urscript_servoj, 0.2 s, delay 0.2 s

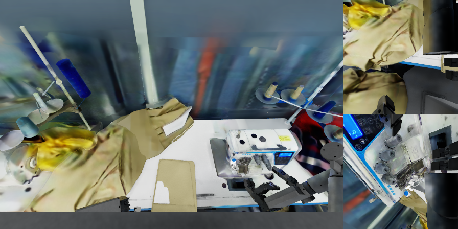R joints 121 -101 118 79 8 -124 -23, 299 -422 119, 96 16 -23, 21 -96 19, 97, tips -107 -23 158, -160 -127 151, -139 -150 153, -51 -80 43, -35 -101 41. L joints -119 -48 12 128 29 -38 148, 94 233 151, 17 51 -85, 86 -49 -12, 139, tips -106 18 159, -183 167 132, -160 190 133, -47 83 40, -29 104 40. Torso joints 14. Base. Camera 33 1 853, 65 0 -76, 0 -100 0
servoj([2.1149, -1.7662, 2.0517, 1.3864, 0.1380, -2.1618, -0.4025]) # right
rq_move(102) # right
set_thumb([-0.107, -0.023, 0.158]) # right
set_index([-0.160, -0.127, 0.151]) # right
set_middle([-0.139, -0.150, 0.153]) # right
set_ring([-0.051, -0.080, 0.043]) # right
set_little([-0.035, -0.101, 0.041]) # right
servoj([-2.0699, -0.8434, 0.2104, 2.2334, 0.5080, -0.6703, 2.5840]) # left
rq_move(44) # left
set_thumb([-0.106, 0.018, 0.159]) # left
set_index([-0.183, 0.167, 0.132]) # left
set_middle([-0.160, 0.190, 0.133]) # left
set_ring([-0.047, 0.083, 0.040]) # left
set_little([-0.029, 0.104, 0.040]) # left
set_torso([0.014])
set_base([0.000, 0.000, 0.0000])

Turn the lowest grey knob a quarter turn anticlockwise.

servoj([1.9818, -1.9286, 1.7978, 1.4811, -0.1784, -2.0141, -0.2703]) # right
rq_move(107) # right
set_thumb([-0.105, -0.024, 0.158]) # right
set_index([-0.161, -0.128, 0.151]) # right
set_middle([-0.140, -0.151, 0.152]) # right
set_ring([-0.051, -0.080, 0.042]) # right
set_little([-0.035, -0.102, 0.040]) # right
rq_move(46) # left
set_thumb([-0.106, 0.017, 0.159]) # left
set_middle([-0.160, 0.190, 0.134]) # left
set_ring([-0.047, 0.084, 0.039]) # left
set_base([0.000, 0.000, 0.0004])
